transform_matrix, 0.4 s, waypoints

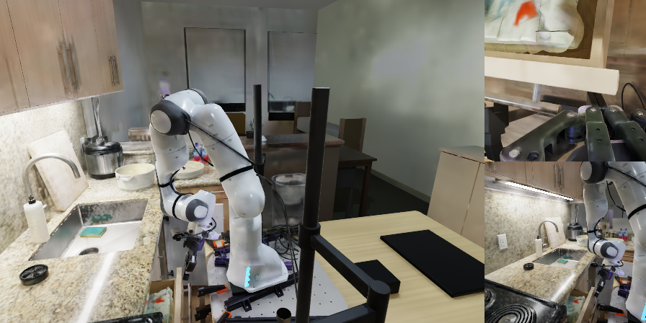R 216 -116 -81, 32 34 -88, 12 -94 -32, 1. Camera 181 811 673, -20 -94 -29, -98 21 0
matrix: 0.939 0.121 0.322 0.216 0.003 -0.940 0.342 -0.116 0.344 -0.320 -0.883 -0.081; gripper: 0.001

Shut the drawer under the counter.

matrix: 0.720 0.208 0.662 0.313 -0.007 -0.952 0.306 -0.114 0.694 -0.225 -0.684 -0.082; gripper: 0.000
